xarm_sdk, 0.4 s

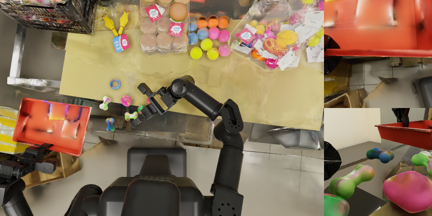R 283 110 42, -56 71 -43, 26 -34 -90, 0. L 171 523 35, 24 -5 -97, -95 21 -24, 3. Camera 306 -22 1044, 6 -1 -100, 1 -100 1
right.set_servo_cartesian([283.3, 109.9, 42.0, -115.3, 0.4, 38.3])
right.set_gripper_position(0)
left.set_servo_cartesian([170.7, 523.2, 35.1, -165.9, 0.0, -102.7])
left.set_gripper_position(26)

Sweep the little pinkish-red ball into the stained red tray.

right.set_servo_cartesian([297.0, 96.7, 77.3, -115.2, 0.1, 26.5])
left.set_servo_cartesian([103.8, 518.3, 35.8, -166.2, -0.2, -101.7])
left.set_gripper_position(0)
